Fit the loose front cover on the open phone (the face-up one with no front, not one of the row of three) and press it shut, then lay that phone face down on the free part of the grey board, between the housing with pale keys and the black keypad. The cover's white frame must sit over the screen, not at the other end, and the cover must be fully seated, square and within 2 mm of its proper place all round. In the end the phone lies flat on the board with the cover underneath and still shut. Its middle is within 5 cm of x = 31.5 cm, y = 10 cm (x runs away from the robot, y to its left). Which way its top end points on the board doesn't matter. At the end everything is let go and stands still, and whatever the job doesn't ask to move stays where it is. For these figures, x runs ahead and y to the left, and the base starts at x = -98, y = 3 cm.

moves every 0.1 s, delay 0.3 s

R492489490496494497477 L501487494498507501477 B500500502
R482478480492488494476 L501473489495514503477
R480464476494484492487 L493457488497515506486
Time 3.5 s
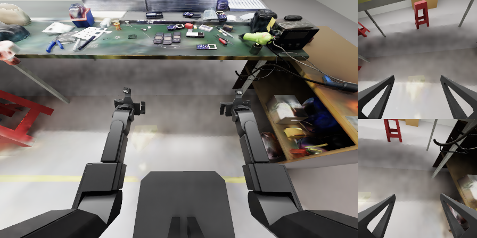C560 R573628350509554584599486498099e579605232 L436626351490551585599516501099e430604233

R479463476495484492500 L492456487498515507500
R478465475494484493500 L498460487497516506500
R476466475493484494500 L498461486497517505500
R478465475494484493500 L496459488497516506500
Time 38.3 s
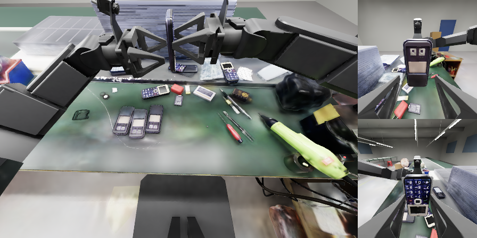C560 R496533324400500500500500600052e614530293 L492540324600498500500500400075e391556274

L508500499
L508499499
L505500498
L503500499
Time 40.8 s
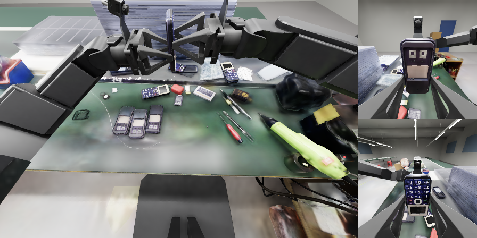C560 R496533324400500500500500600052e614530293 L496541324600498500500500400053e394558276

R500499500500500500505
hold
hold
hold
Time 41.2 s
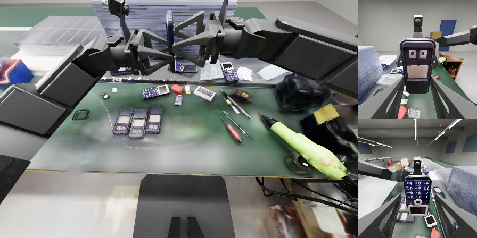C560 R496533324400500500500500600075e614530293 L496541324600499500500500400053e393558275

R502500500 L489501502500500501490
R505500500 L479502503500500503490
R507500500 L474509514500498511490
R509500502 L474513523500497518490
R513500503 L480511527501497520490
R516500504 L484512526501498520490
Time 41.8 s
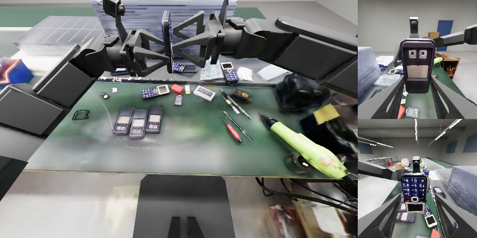C560 R496533323400500499499500600076e614530293 L493541322600501497497501400053e392556275

R517500504 L485513525500498519490
R518500503 L484512526500497519490
R518500503 L484511525500497519490
R519500504 L484511524500498520490
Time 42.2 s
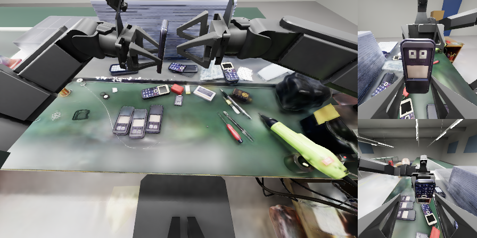C560 R499533323400500498498499600076e616529291 L487546329596528497497502400053e390545279

R518500504 L486510524500498519490
R518500505 L487510524500498519490
R517501505 L491510523500499518490
R517501506 L491510523500499518490
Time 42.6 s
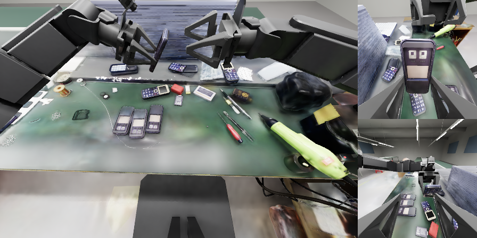C560 R504533322400500498498499600076e619528288 L482552336584554499498502400053e391535284

R516501505 L490510523500499519490
R515501505 L489510523500499519490
R515501505 L490509523500499518490
R514501504 L490509522500499518490
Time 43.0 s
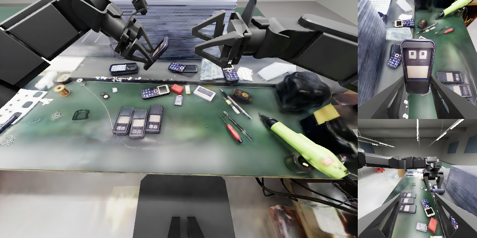C560 R509533322400500498498499600076e622527286 L477557343566575499497502400053e395527290

R514501505 L489509522501498519490
R513501504 L489509522501499519490e524469517
R513502505e506504492 L489510523501499519490e527466517
R512502505e506504492 L485509524501498522490
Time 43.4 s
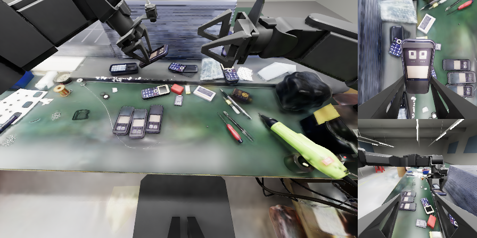C560 R512533322400500498498498600076e624527284 L473562350544590499496501400053e402520296

R511502505 L486513523501498520490
R510501504 L489517521501499518490
R509501504 L492511515500498512490e525482510
R508501504 L495509510500498506490e518481506
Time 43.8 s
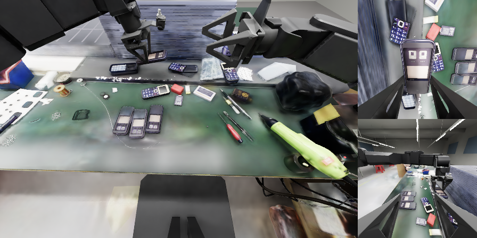C560 R514533322400499498498499600076e625528282 L469566357518598500495501400053e411510302

R508501504 L490506509502498506490
R508501504 L493509508501498504490
R507501504 L497511505500499503490
R507501504 L498511505e510495504
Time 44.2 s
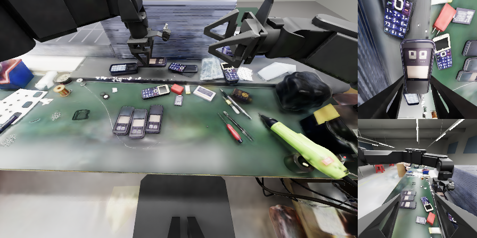C560 R516533322400500498498499600076e625527281 L467572360505600500495500400053e420507306

R506501504 L498510502e509493503
R507501504 L493507503500499504490
R506501503 L497499507502498502490
R504501501 L498501507
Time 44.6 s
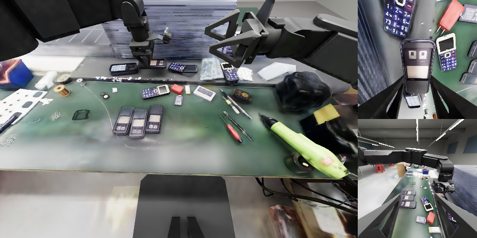C560 R516533322400500498498499600076e626527281 L467576361503600499495500400053e421506307

R503500500 L499503505
R502500500 L499503504
L499501504
L499500504
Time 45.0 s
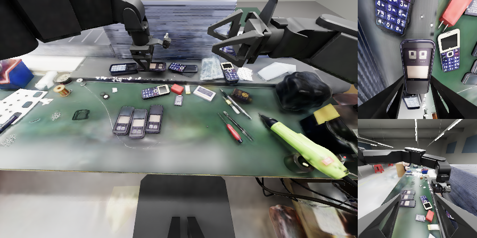C560 R518533323400500499499499600076e627527280 L466578361501600500495500400053e422506307

L499500504
L498500504
L498501503
hold
hold
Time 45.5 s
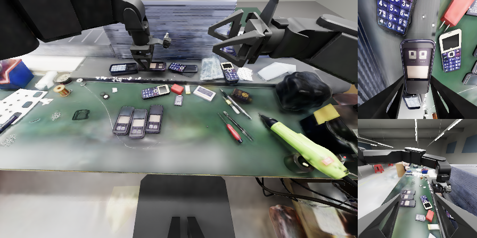C560 R518533323400500500500499600076e627527280 L466578362501600500496500400053e423506307

hold
hold
hold
hold
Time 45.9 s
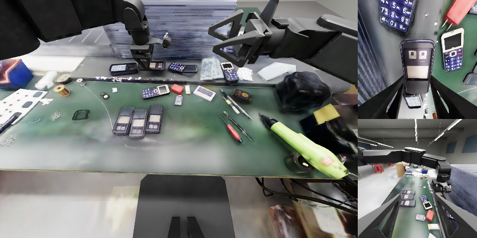C560 R518533323400500500500499600076e627527280 L466578362501600501496501400053e423506308

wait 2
L502506499500501500490
L503512499500501501490
L504511498
L503508499
L500505501
L500506501
L501507501
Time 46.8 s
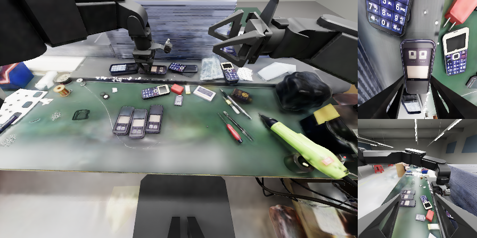C560 R518533323400500500500499600076e627527280 L467582362499600500495500400053e424509308

L502503501
L502503501
L502503501
L501504500
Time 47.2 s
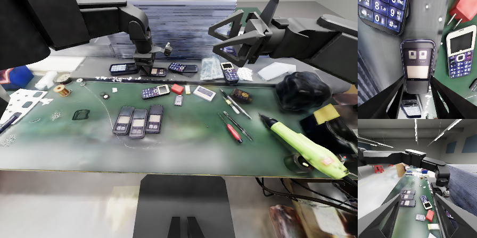C560 R518533323400500500500499600076e627527280 L466586362499600500495500400053e424510308

L501503500
L501503499
L501503499
L501503499
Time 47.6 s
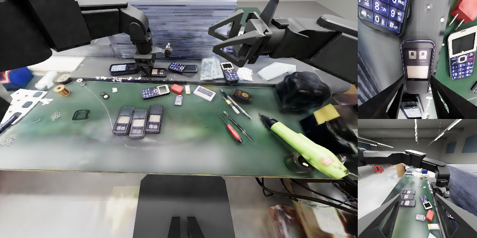C560 R518533323400500500500499600076e627527280 L466586362500600501495501400053e424511308

L501503499
L501503499
L501502499
L500502499
L501502499
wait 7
L500500499500501500521
L500499499500501500521
L500489499500500500520
L500475500500500500505
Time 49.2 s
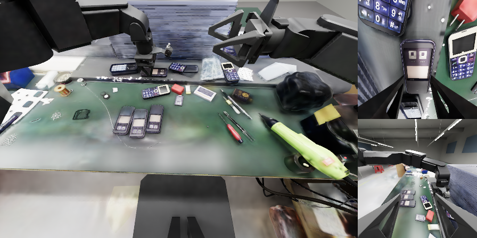C560 R518533323400500500500499600076e627527280 L467586362500600501495501400053e424511309

L499462497
L498451494503501500500
L498452485504502500500
L493462477
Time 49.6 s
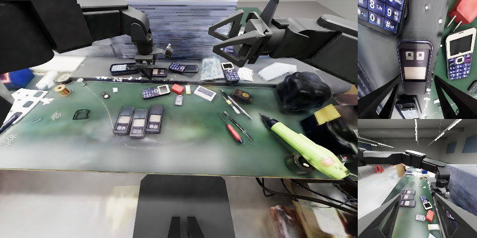C560 R518533323400500500500499600076e627527280 L467585361499600498497498400072e424510308

L494475476e482471486
L497480482501503499500e490472489
L495482491
L494487496
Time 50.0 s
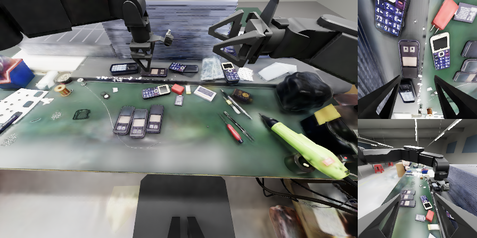C560 R518533323400500500500499600076e627527280 L468573356499600500497500400072e419502305

L493491498
L494491499
L495490499
L494490499
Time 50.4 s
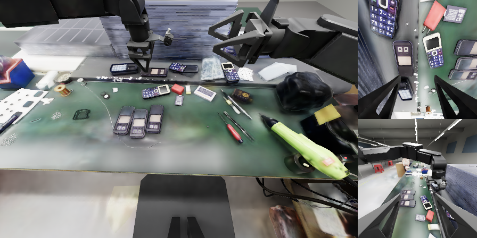C560 R518533323400500500500499600076e627527280 L468571352499600500495500400072e418497304

L496491500
L498494500
L500498499
hold
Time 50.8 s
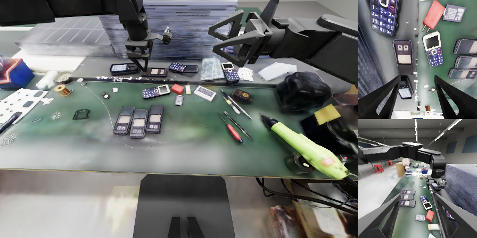C560 R518533323400500500500499600076e627527280 L467569352500600501496501400072e417496303

hold
hold
hold
hold
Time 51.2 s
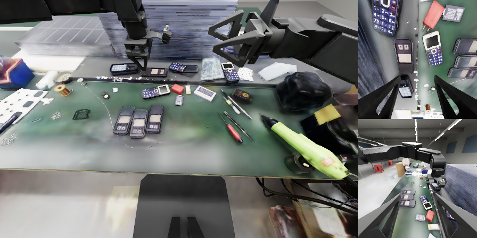C560 R518533323400500500500499600076e627527280 L467569352500600501495501400072e417496303

hold
hold
hold
hold
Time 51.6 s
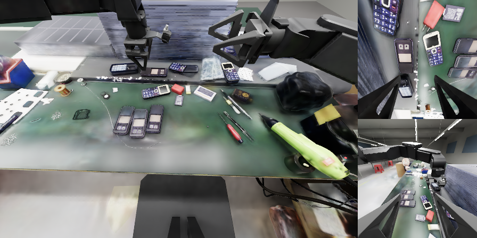C560 R518533323400500500500499600076e627527280 L467568352500600501496501400072e417496303

hold
hold
hold
hold
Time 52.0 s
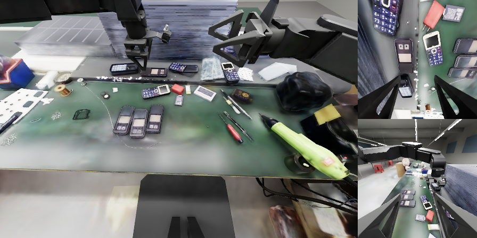C560 R518533323400500500500499600076e627527280 L467568352500600501496501400072e417496303

hold
hold
hold
hold
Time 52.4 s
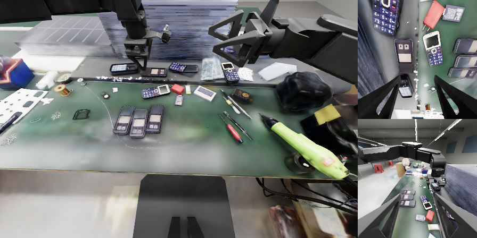C560 R518533323400500500500499600076e627527280 L467568352500600501496501400072e417496303

done
